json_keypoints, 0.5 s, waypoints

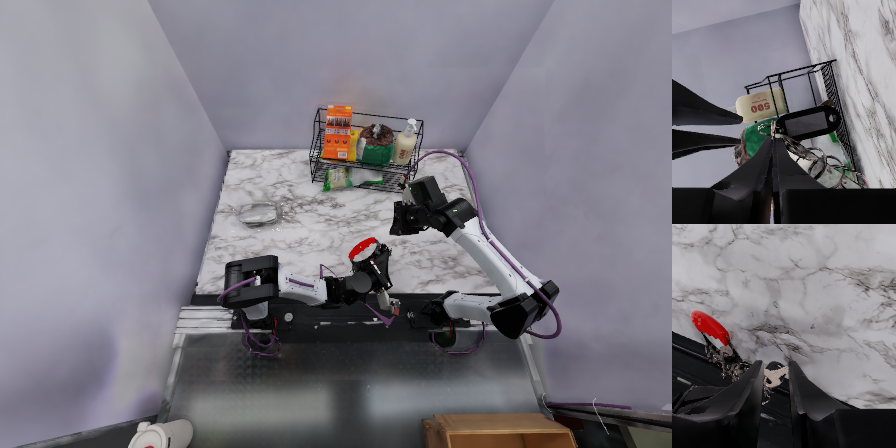R 228 -137 217, 42 38 -83, 26 -92 -29, 18. L 157 -110 171, 55 -81 -20, 0 24 -97, 1. Camera -162 59 956, 49 -1 -87, -1 -100 1
{"right": {"points": [177.8, -181.8, 315.7, 223.0, -119.2, 222.0, 232.9, -153.8, 211.2]}, "left": {"points": [91.6, -12.7, 194.5, 157.4, -107.8, 160.7, 157.3, -112.8, 181.5]}}

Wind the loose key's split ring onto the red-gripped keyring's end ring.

{"right": {"points": [146.8, -167.6, 308.1, 190.8, -114.3, 208.2, 201.2, -150.1, 201.0]}, "left": {"points": [91.3, -12.9, 194.2, 157.5, -108.0, 161.4, 157.3, -112.7, 180.8]}}
